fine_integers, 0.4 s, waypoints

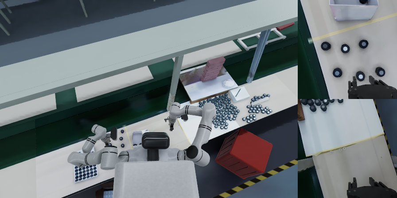R 297 -144 137, 0 1 -100, -100 -9 0, 42. L 194 358 47, -1 0 -100, -100 -7 1, 43. Camera -190 3 1409, 51 2 -86, -1 -100 -2
29743,-14431,13688,-23146,21176,87,4208,19359,35802,4656,22895,-21446,-54,4288

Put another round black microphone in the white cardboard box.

29660,-14398,13683,-23143,21177,149,4328,19260,35846,2104,22895,-21444,-48,4308
